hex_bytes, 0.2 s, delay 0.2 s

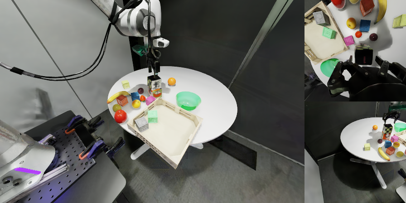R -3 287 598, 0 100 -2, -40 2 92, 88. Camera 468, -1 65 76, 100 2 0

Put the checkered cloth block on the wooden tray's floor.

7FE7F97F57FE8057F8015
